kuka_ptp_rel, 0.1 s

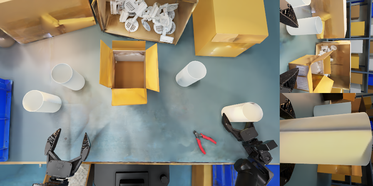R joints 6 -26 -29 -44 -28 -35 70, 364 -504 35, 92 38 -14, 38 -93 0, 87. L joints 72 7 7 -150 9 -4 -6, 278 221 219, 96 -16 -22, -16 -99 2, 92. Camera 308 1 871, 16 -5 -99, 0 -100 5

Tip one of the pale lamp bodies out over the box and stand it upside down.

R: PTP_REL {A1 0.08, A2 -0.01, A3 0.01, A4 -0.15, A5 0.05, A6 0.08, A7 -0.12}
R: GRIP(79.1)
